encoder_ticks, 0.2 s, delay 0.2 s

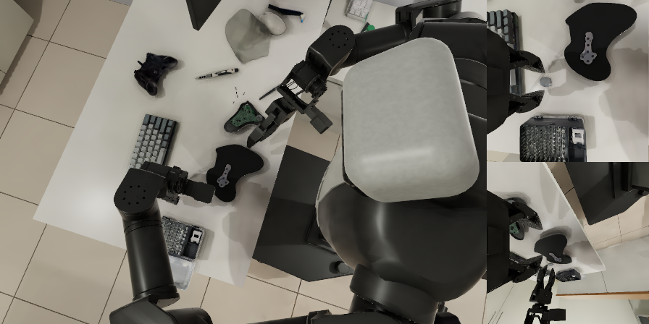R joints 19 -48 13 -127 57 -31 40, 280 -84 72, 30 64 -70, 30 64 71, 69. L joints -70 34 -91 -78 -32 -34 -67, 444 129 23, 0 0 -100, -8 100 0, 46. Camera 222 149 940, 8 -19 -98, -93 -38 0
2266,1498,2192,609,2696,1692,2507,69,1248,2439,1008,1159,1685,1657,1283,46

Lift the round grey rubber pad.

2266,1498,2192,609,2696,1692,2507,70,1253,2438,1005,1166,1674,1649,1300,46
